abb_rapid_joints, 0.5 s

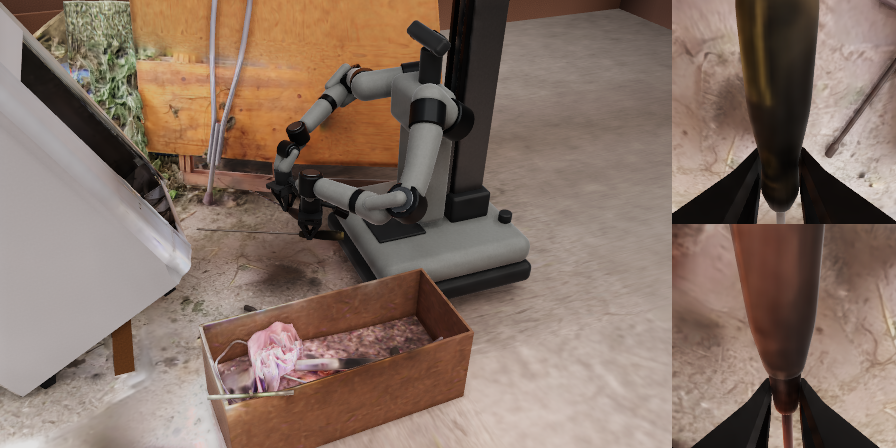R joints 8 77 -13 -135 -27 11 -71, 328 -246 165, -2 11 -99, 94 35 2, 18. L joints -36 33 -58 -110 -55 -53 -81, 333 -10 215, 5 -3 -100, 40 92 -1, 22. Camera 832 1478 1323, -30 -77 -56, -93 36 0
T_ROB_R: MoveAbsJ [8.3,77.1,-13.0,-135.2,-27.5,10.8,-71.4], vmax, fine, tool0;
T_ROB_R: g_MoveTo 17.7;
T_ROB_L: MoveAbsJ [-36.0,33.0,-57.7,-110.3,-55.4,-52.5,-80.8], vmax, fine, tool0;
T_ROB_L: g_MoveTo 22.4;

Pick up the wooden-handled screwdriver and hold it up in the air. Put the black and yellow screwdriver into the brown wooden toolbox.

T_ROB_R: MoveAbsJ [3.0,86.1,-8.9,-125.6,-28.1,-33.8,-56.8], vmax, fine, tool0;
T_ROB_R: g_MoveTo 0.0;
T_ROB_L: MoveAbsJ [-38.5,72.2,-54.7,-141.4,-53.8,-40.9,-68.5], vmax, fine, tool0;
T_ROB_L: g_MoveTo 0.0;
